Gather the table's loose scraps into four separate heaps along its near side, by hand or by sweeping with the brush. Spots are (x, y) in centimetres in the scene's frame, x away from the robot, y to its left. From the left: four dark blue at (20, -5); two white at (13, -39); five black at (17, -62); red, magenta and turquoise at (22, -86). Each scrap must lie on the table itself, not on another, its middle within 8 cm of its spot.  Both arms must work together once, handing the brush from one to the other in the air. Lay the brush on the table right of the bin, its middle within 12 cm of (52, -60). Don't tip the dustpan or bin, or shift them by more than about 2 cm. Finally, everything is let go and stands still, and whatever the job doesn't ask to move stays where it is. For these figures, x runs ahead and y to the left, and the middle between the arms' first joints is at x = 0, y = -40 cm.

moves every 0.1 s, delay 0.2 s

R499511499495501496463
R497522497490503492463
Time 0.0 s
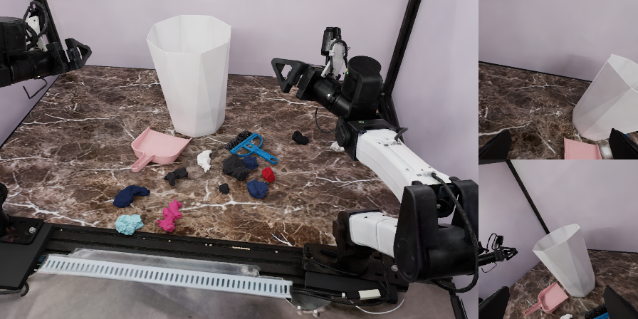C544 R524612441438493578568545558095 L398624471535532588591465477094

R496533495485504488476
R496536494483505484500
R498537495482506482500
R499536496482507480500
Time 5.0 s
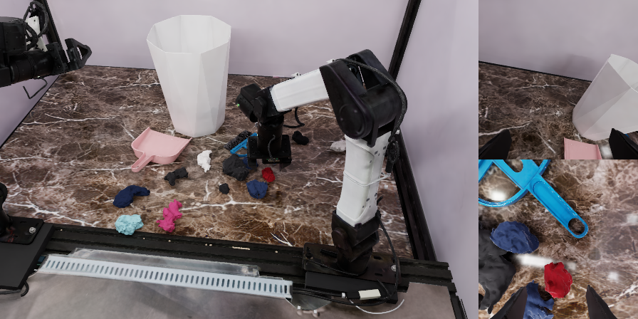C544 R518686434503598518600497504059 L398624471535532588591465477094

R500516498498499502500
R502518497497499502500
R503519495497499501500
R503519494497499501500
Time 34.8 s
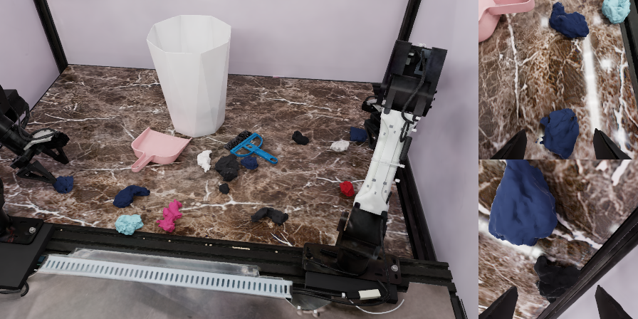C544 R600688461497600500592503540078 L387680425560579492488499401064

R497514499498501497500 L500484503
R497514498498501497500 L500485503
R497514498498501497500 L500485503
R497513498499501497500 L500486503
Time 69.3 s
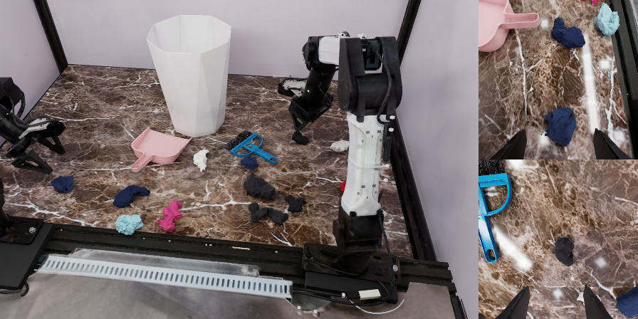C544 R543676467490599513573498568054 L387673426560579492488499401064

R504502499
R504502499
R504502499
R503502498
R501501499
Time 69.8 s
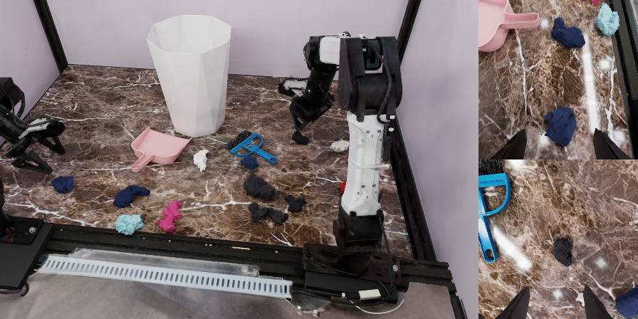C544 R544676467489599513573499568054 L387673426560579492488499401064

hold
hold
hold
hold
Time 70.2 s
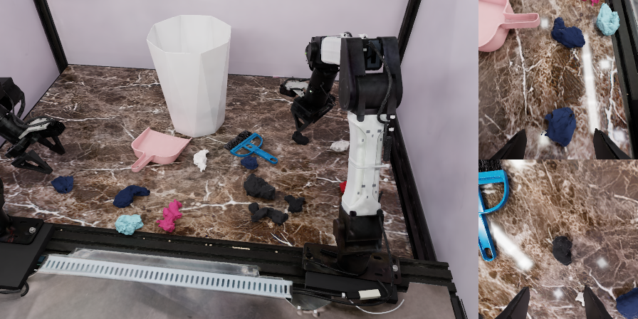C544 R544676467489599512573500568054 L387673426560579492488499401064

R496511508
R494520515
R492527520499500499500
R493521516
R494516513
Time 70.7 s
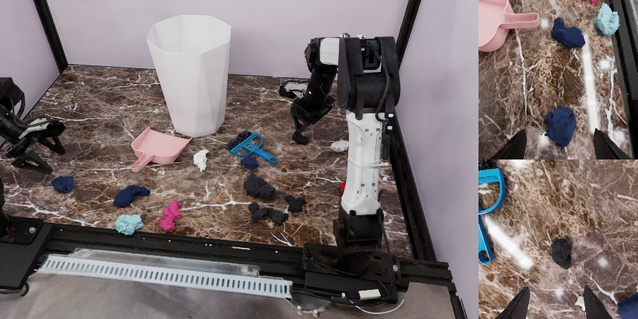C544 R544680468489599510573501568054 L387673426560579492488499401064

R495511509504500500500
R495512508504500500500
R495516504
R495519500
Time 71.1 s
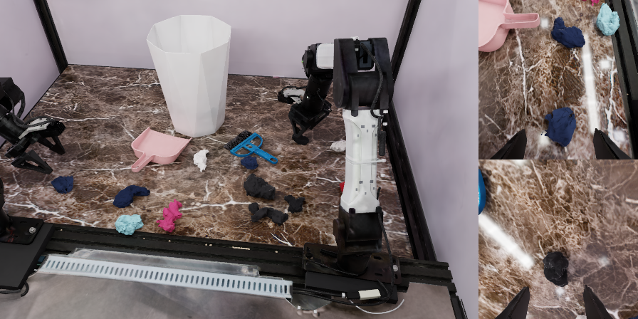C544 R544685471489599509573502568054 L387673426560579492488499401064

R496519498
R496518497
R496517498
R496517497
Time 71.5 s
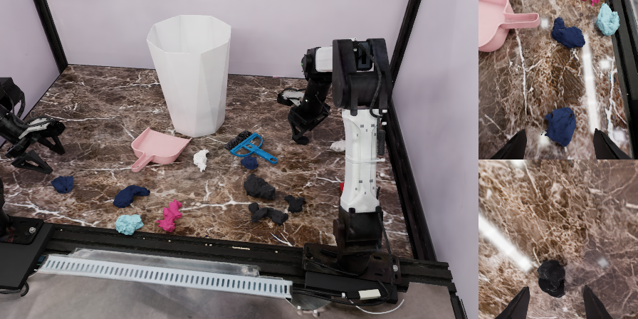C544 R544688472489599510573501568054 L387673426560579492488499401064

R496514497
R496512497
R496509497
R496508497
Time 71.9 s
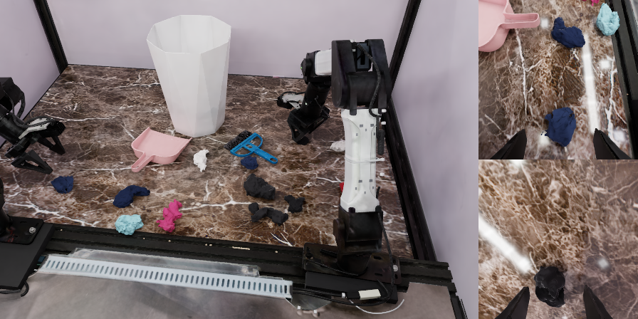C544 R544691472489599511573501568054 L387673426560579492488499401064

R496508496
R496508495
R496507496
R496504498
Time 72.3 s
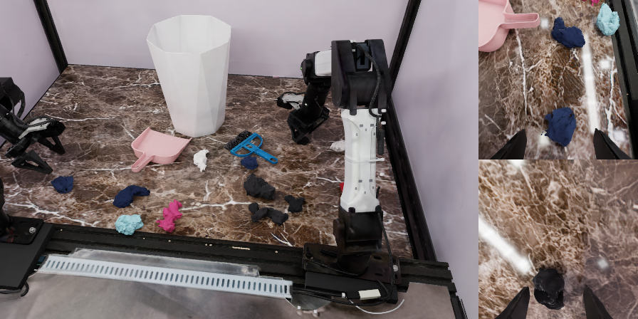C544 R544691473489599511573501568054 L387673426560579492488499401064

R498501500
hold
hold
hold
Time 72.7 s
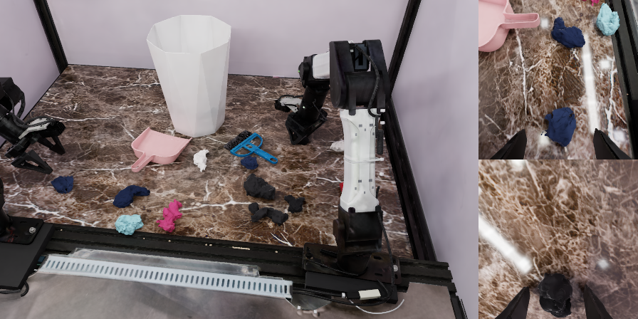C544 R543693472489599510573501569054 L387673426560579492488499401064

hold
hold
R501499500500500499460
R501499500500500499460
R501499500500500499460
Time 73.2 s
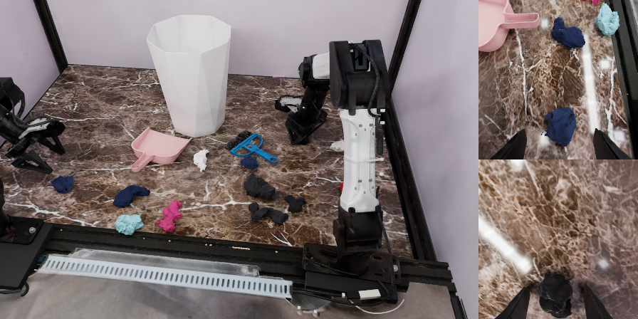C544 R543693472489599510573501568047 L387673426560579492488499401064

R501499500500500499475
R501499500500500500475
R500499500500500500475
hold
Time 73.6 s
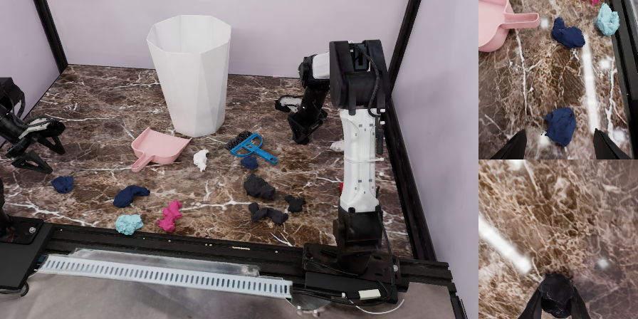C544 R543693472490599511573500568026 L387673426560579492488499401064

R500484498500500500504 L506500498499497502517
R499469497 L511500496499494504517
R499457497 L515500494499491506512
R495448489 L515501495499488507500
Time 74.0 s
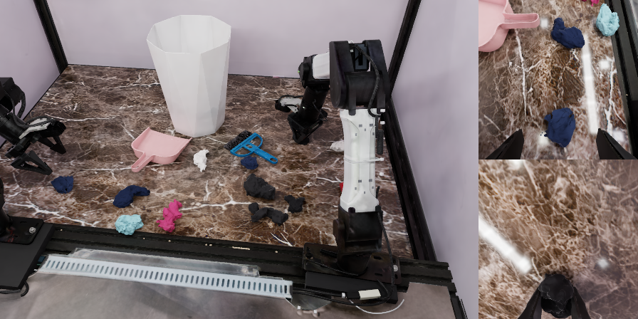C544 R543693471490599510573501568026 L388672426560579491488498401075

R491443482504500501500 L514503497498485509500
R488446475504500501500 L513504500498484509500
R487459464 L513505501498483509500
R487474456 L513504502499482509500
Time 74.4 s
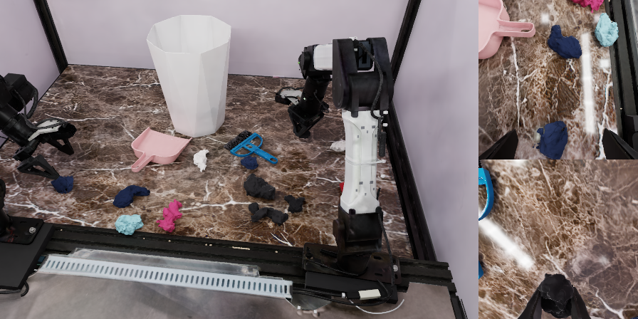C544 R542682469490599510573500568026 L394671422556582493493497400081

R487484452 L513504503499482509500
R486487454 L514503504500482509500
R486488456 L515503505500481509500
R487490458 L516501506501480509500
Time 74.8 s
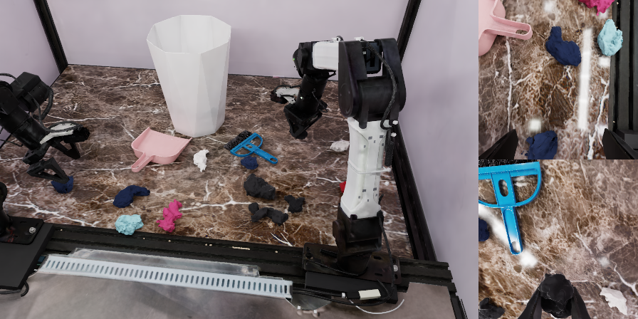C544 R537675456490599510572501569026 L399672419550587495502493400081

R487494459 L519499507502479509500
R486498461502502500500 L522497509503478509500
R486501463503502500500 L525495512504478509500
R486507467503502501500 L528493513505477508500
